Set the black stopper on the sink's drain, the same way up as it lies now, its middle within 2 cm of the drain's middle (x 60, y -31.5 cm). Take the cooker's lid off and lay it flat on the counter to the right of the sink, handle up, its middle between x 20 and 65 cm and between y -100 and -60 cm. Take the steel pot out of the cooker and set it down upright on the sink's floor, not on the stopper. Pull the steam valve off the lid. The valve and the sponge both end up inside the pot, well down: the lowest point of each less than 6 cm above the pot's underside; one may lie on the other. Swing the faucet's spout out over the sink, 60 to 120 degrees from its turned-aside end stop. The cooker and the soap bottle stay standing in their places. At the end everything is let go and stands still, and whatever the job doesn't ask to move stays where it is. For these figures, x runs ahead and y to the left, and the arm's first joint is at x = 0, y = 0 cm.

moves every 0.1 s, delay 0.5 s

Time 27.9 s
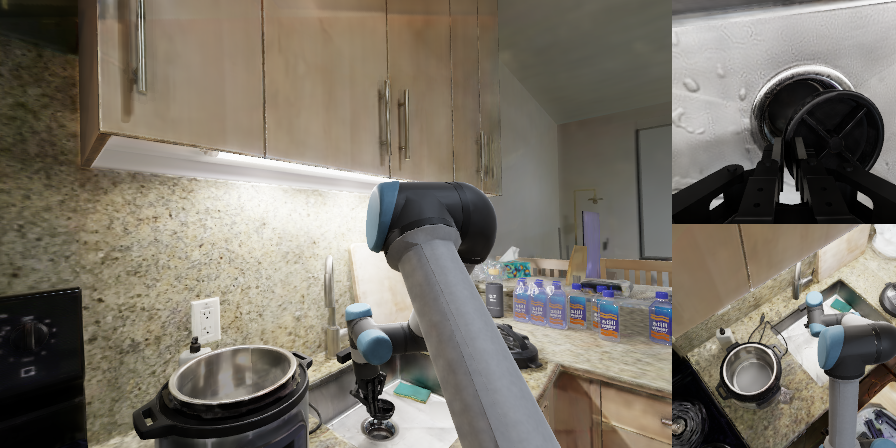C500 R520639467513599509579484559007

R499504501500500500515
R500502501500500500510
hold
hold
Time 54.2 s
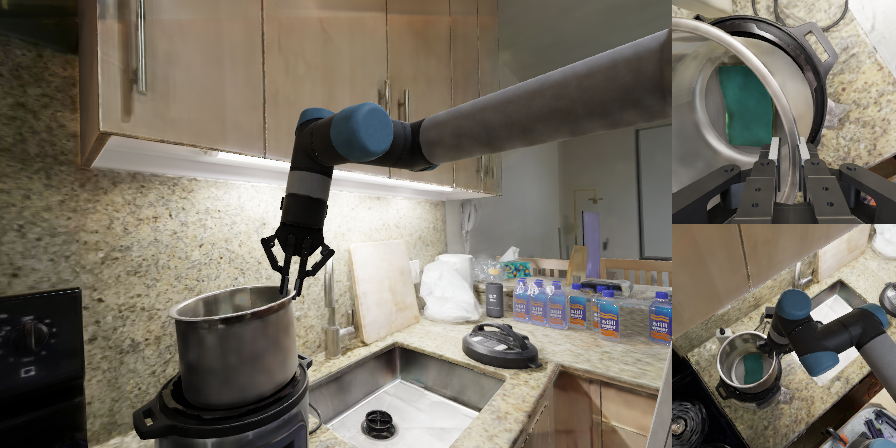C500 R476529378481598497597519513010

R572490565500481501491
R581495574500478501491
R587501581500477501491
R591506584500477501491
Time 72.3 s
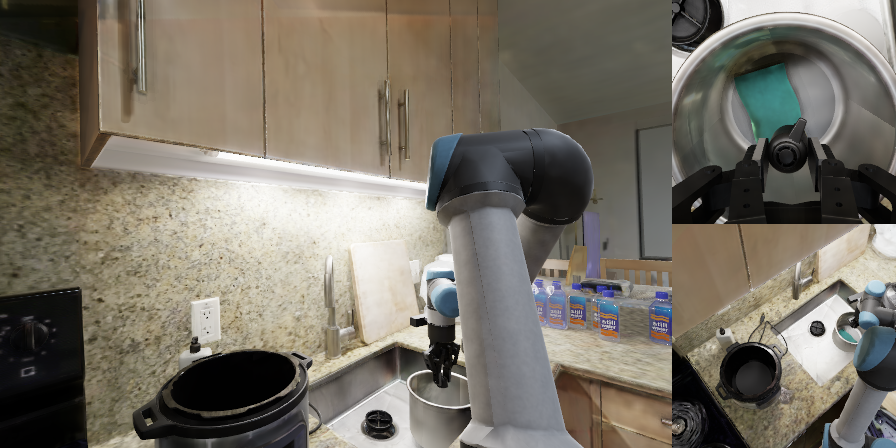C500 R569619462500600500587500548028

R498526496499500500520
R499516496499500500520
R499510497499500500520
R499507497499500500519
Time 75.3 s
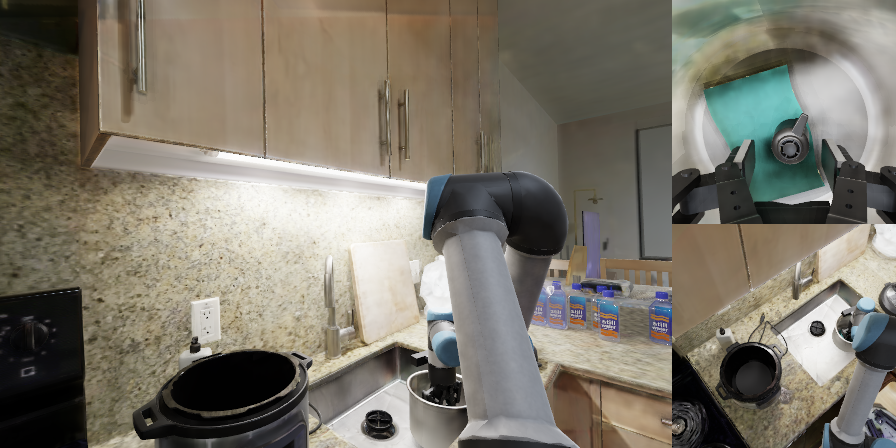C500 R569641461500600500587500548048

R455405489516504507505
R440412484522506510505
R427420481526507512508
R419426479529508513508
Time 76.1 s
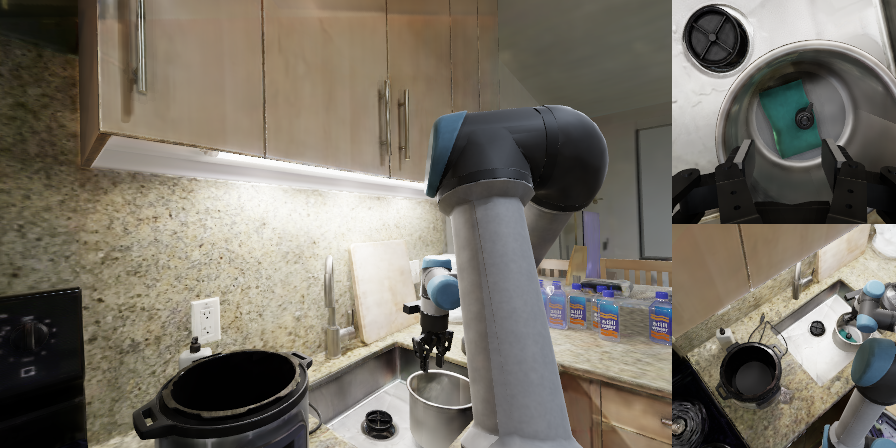C500 R559602459495599512589499546049

R413429476533509514506
R414428476534509514500
R417429476534509513500
R420430477534509512500
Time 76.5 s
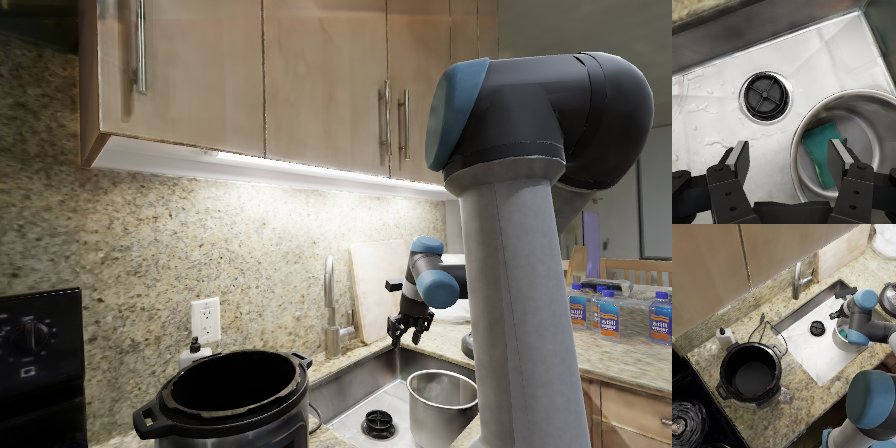C500 R540584455487592537592497539057

R430436479531509511500
R438443481528508509500
R452456484522507507500
R463466488518506506500
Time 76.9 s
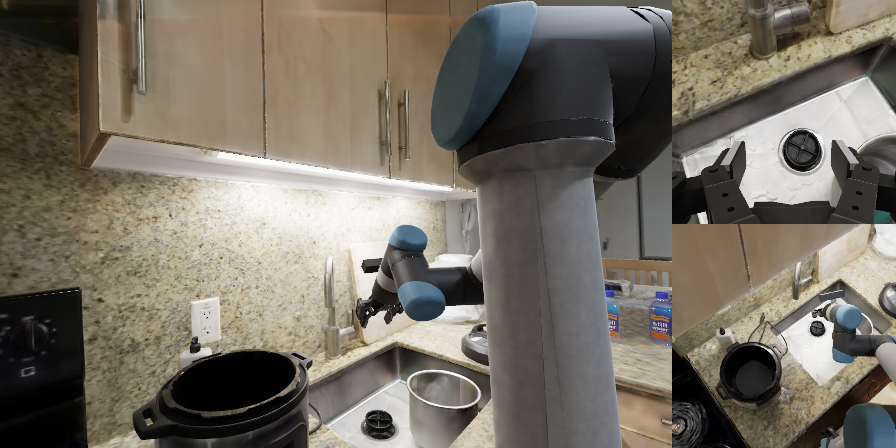C500 R518567450482576562595498531061

R476478492512504504500
R485488495507503502500
R492494498504501501500
R496499499
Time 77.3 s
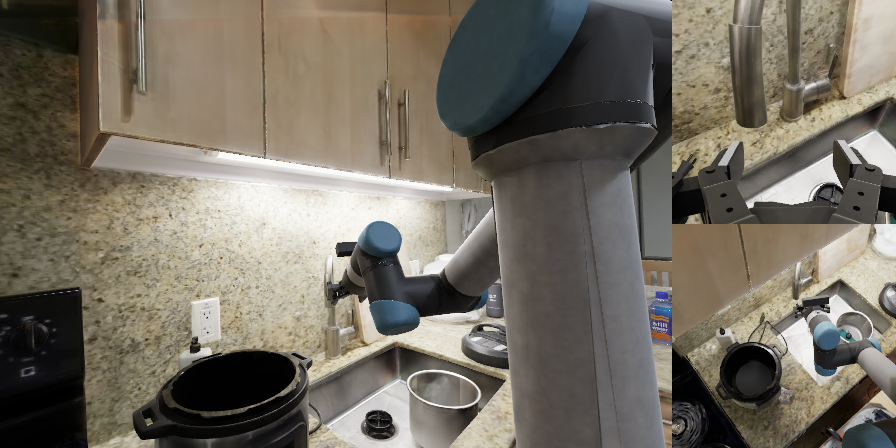C500 R501551446481556581597499524063

hold
hold
R500502501
R500502501
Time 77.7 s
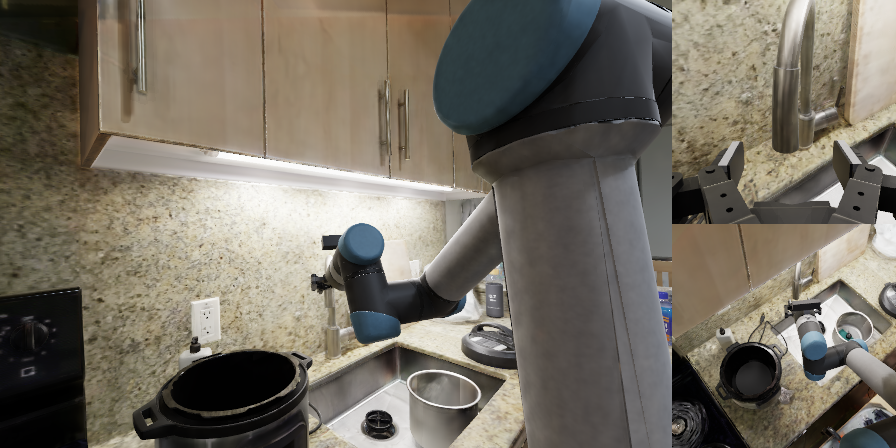C500 R493544443483544588598500520063

hold
hold
hold
hold
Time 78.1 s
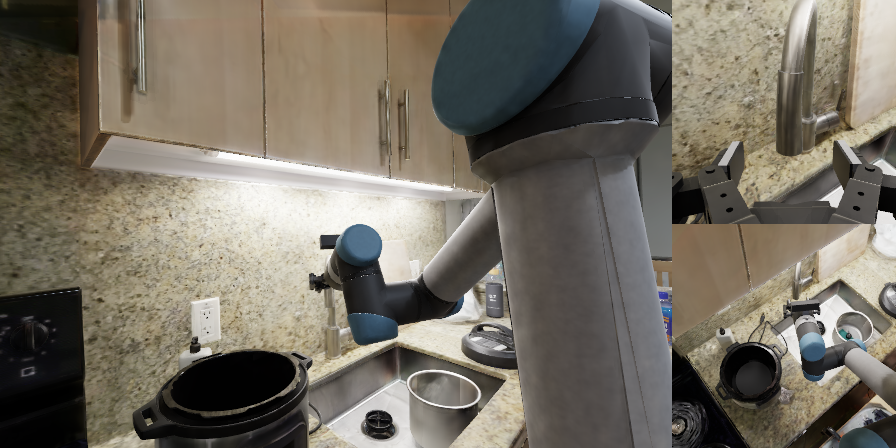C500 R493544443482543588598500520063

hold
R499504509
R497509519
R494517535
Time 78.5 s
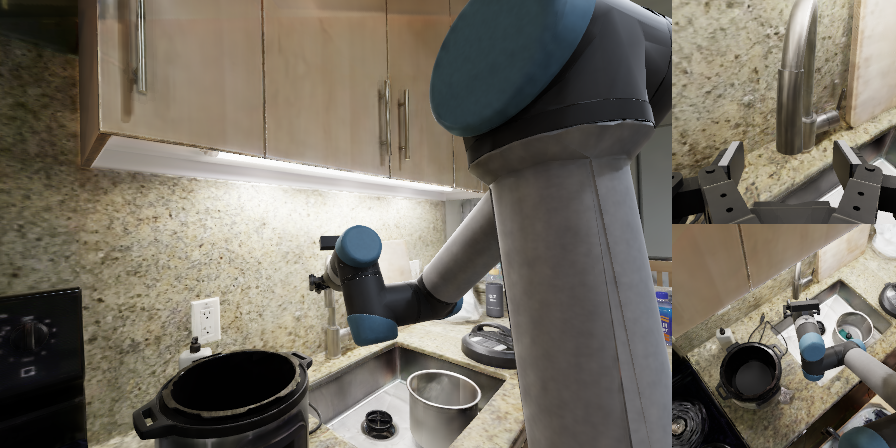C500 R493544443483544588598500520063

R492524549
R495525551500499500493
R499524549500499500493
R514518537500495500493
R528511526500491500490
R550506522500485500500
R569503521500479500500
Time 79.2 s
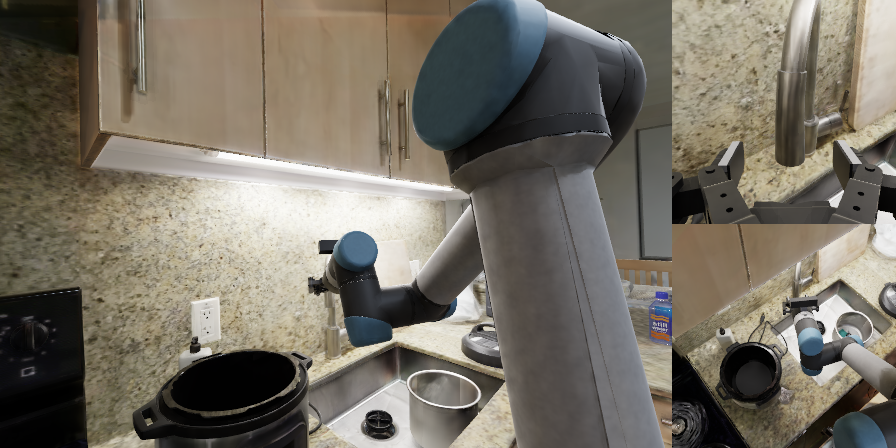C500 R492548450482544588598499520063

R581501528500475501500
R589499535500472501500
R588498547500471501500
R585497556501470501500
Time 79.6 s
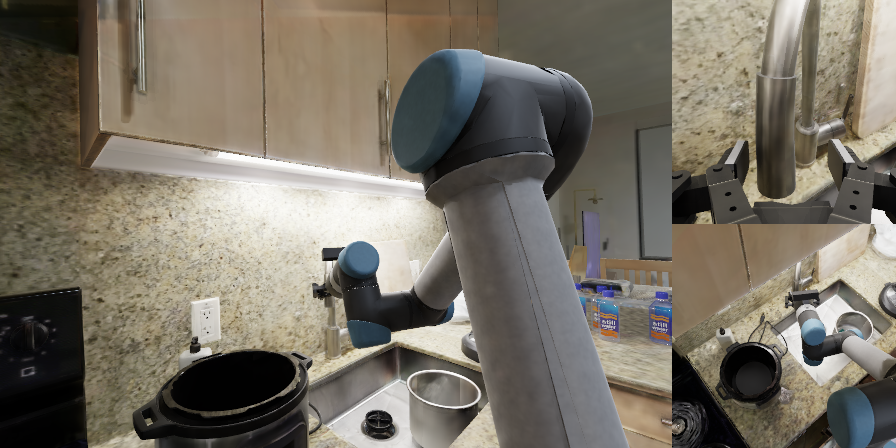C500 R494552460479544587597499523056

R576497568501470501500
R568497577501470501500
R554497579501472501500
R543498577501474501500
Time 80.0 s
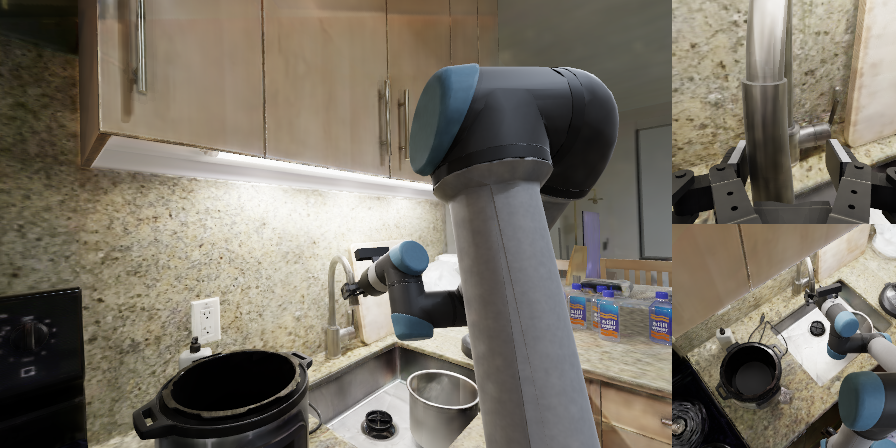C500 R511554467463545581591500542053

R531498565501480501500
R522499552500484501500
R514499535500490501500
R508500521500494501500
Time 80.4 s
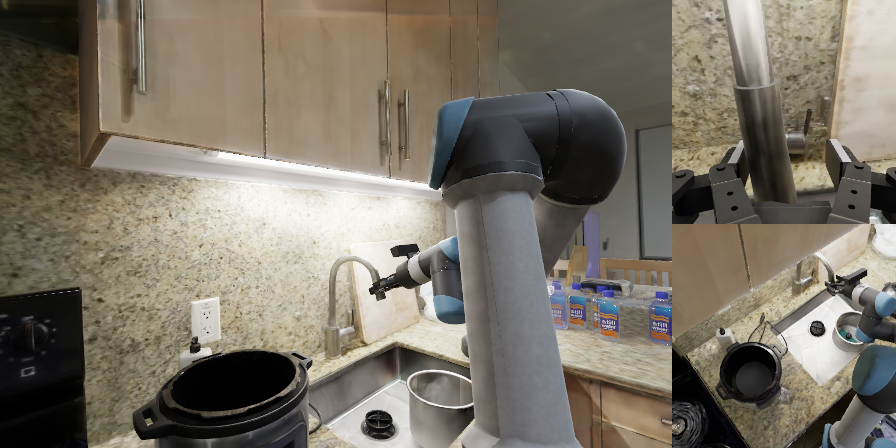C500 R529553482443545569577500564053

R505500512500497500500
R503500506
R502500503
R502501501
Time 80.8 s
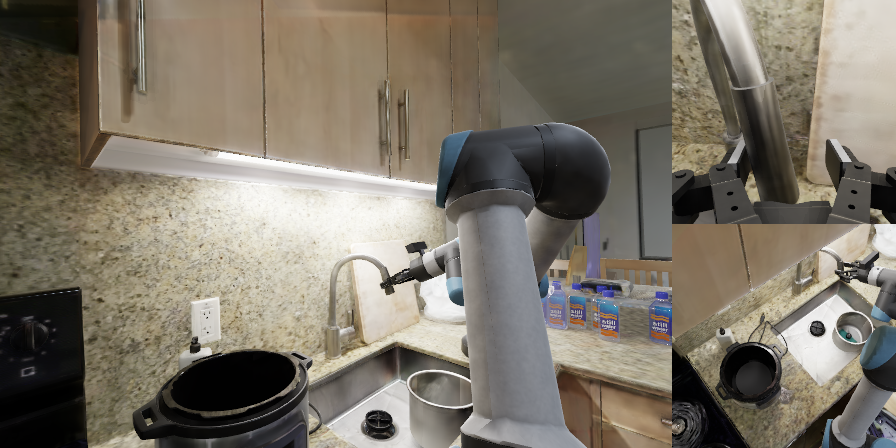C500 R538553499431544558564500577053

hold
R506497495500500500508
R511494491500500500508
R521487481500500500519
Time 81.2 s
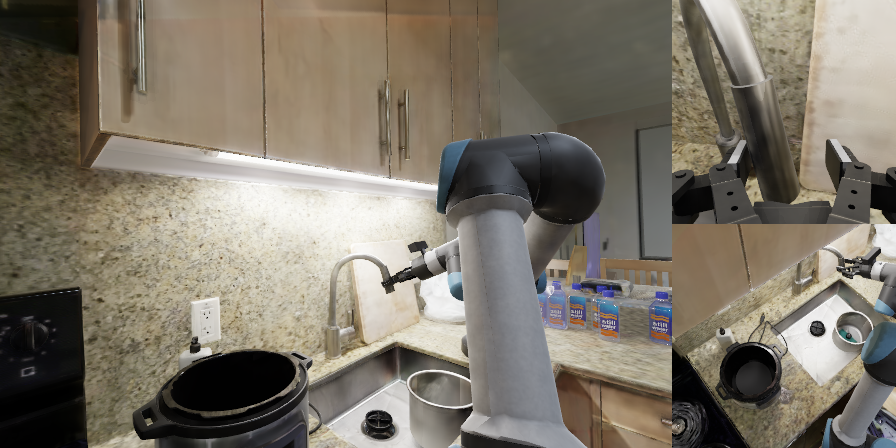C500 R539553503429544555561500579053

R530480473500500500519
R534477469500500500523
R535475467500500500520
R530478471500500500518
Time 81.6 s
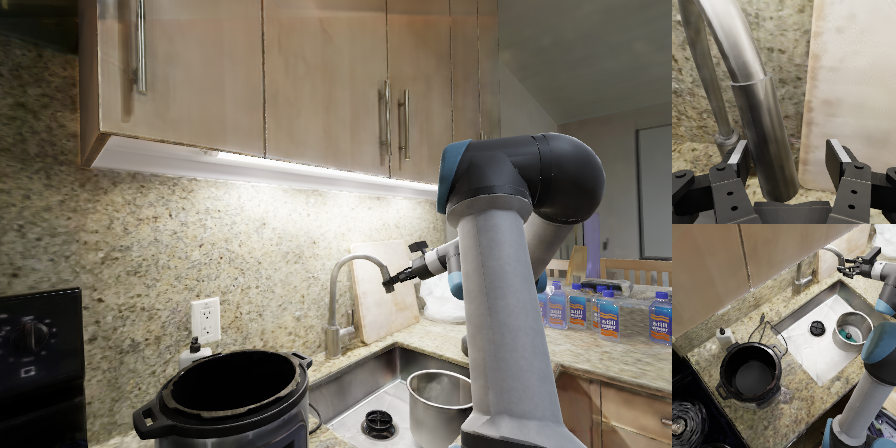C500 R540553503429544555561500579053

R524482475500500500513
R516487483500500500507
R509491488
R504494493
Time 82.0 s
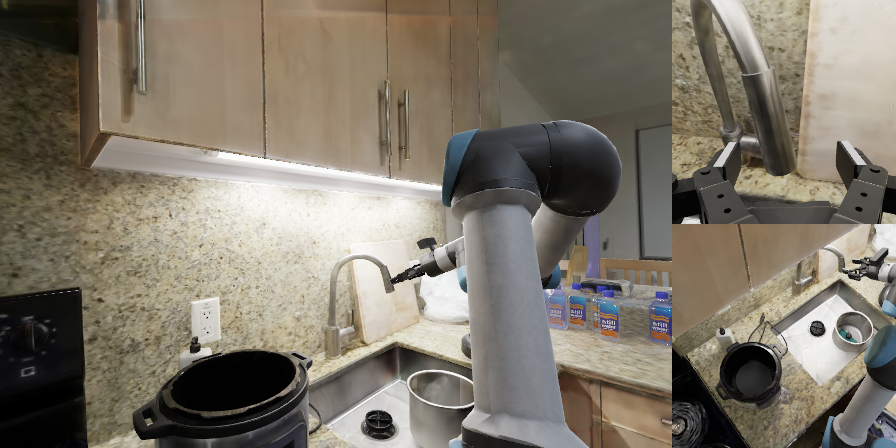C500 R546549498429544555561500579070

R501496495
R500497497
R499498497
R499498498
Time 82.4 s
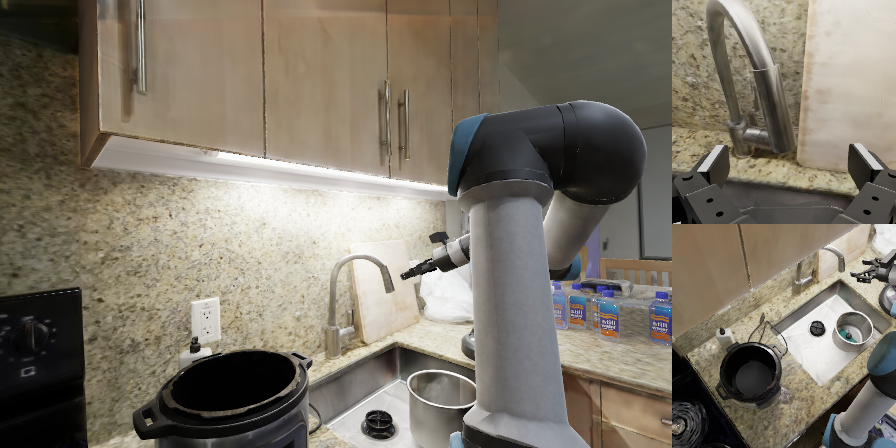C500 R553545492429544555561500579084

R499499498
hold
hold
hold
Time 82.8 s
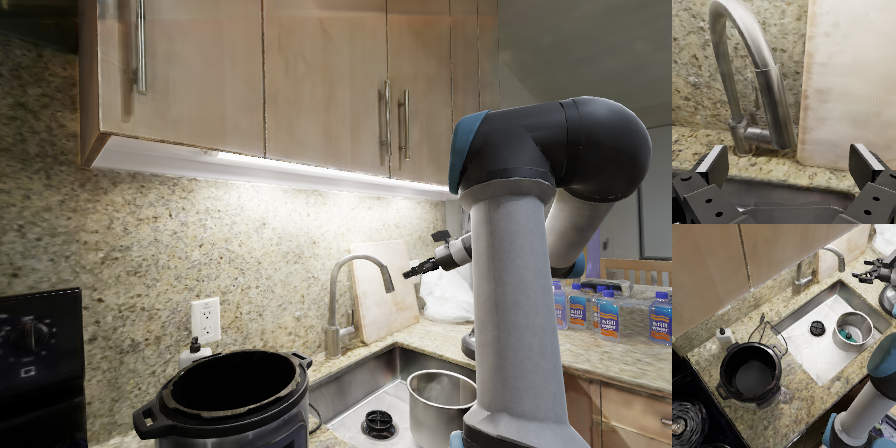C500 R554544491429544555561500579085

hold
hold
hold
hold
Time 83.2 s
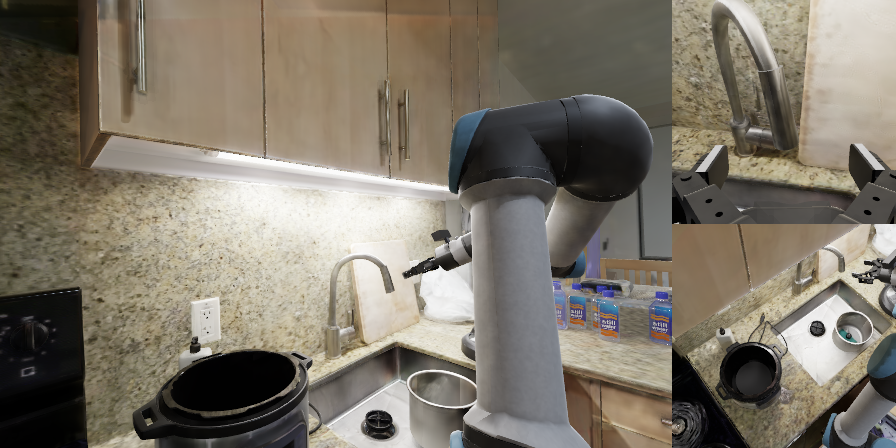C500 R554544490429544555561500579085

hold
hold
hold
hold
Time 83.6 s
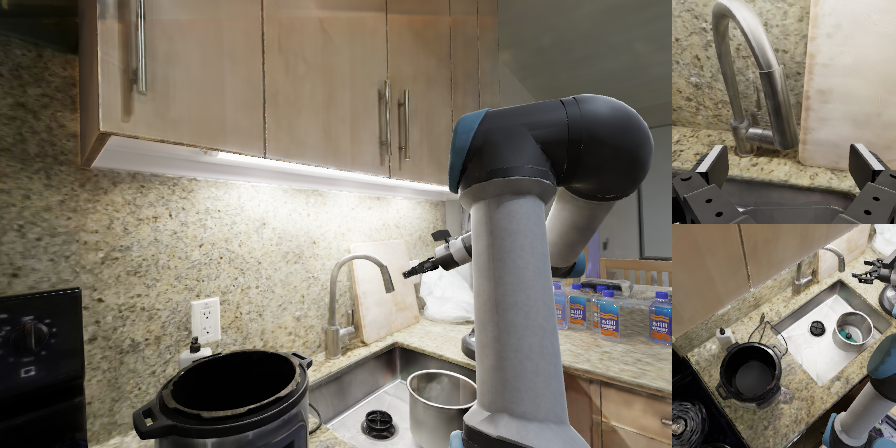C500 R553544490429544555561500579085

hold
hold
hold
hold
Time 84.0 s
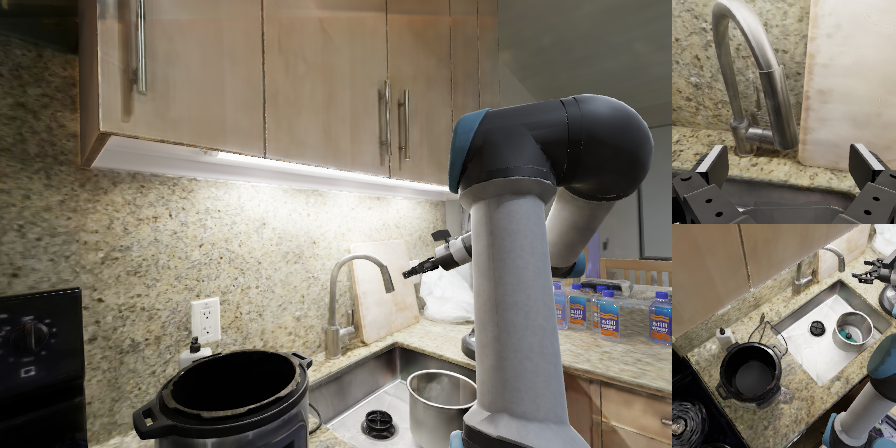C500 R553544490429544555561500579085

done
